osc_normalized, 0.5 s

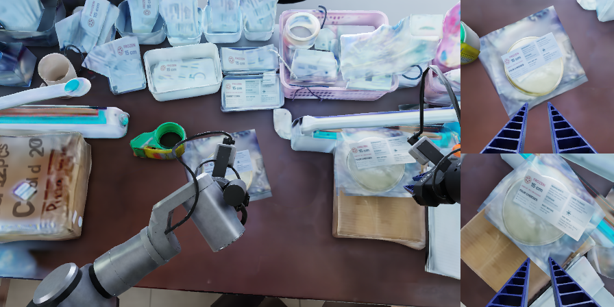R 473 -387 133, 29 27 -92, 68 -73 1, 29. L 451 35 93, 42 -7 -90, -16 -99 1, 30. Camera 194 12 1028, 35 1 -94, 4 -100 0

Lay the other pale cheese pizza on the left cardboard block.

[0.001, 0.002, -0.001, 0.000, 0.000, 0.000, 0.43, -0.008, 0.073, -0.067, 0.003, 0.015, -0.177, 0.42]
